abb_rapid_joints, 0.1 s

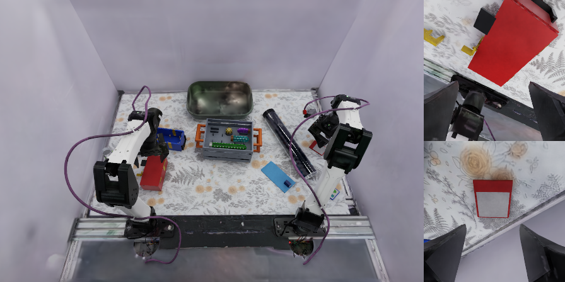R joints -23 124 105 -69 -9 -69, 379 -473 68, 9 12 -99, 72 -69 -2, 71. L joints -7 90 76 -77 -16 -29, 239 307 136, 1 27 -96, 39 -89 -25, 93. Camera -196 38 975, 54 1 -84, 0 -100 -1
T_ROB_R: MoveAbsJ [-22.9,123.8,105.1,-69.3,-8.9,-68.7], vmax, fine, tool0;
T_ROB_R: g_MoveTo 71.3;
T_ROB_L: MoveAbsJ [-6.8,90.0,76.1,-77.2,-15.9,-29.0], vmax, fine, tool0;
T_ROB_L: g_MoveTo 93.1;

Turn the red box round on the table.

T_ROB_R: MoveAbsJ [-22.9,123.3,105.1,-69.4,-9.0,-68.6], vmax, fine, tool0;
T_ROB_R: g_MoveTo 72.4;
T_ROB_L: MoveAbsJ [-4.1,80.8,68.8,-72.6,-6.4,-11.0], vmax, fine, tool0;
T_ROB_L: g_MoveTo 94.0;
